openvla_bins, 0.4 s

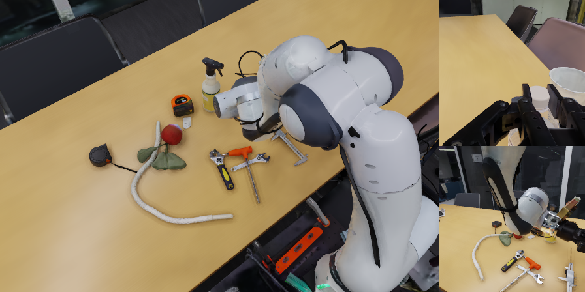R 300 -193 1130, 90 -23 37, 40 77 -49, 25. Camera 1057, 0 -53 -85

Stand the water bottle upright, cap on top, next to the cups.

129 129 128 128 128 128 38
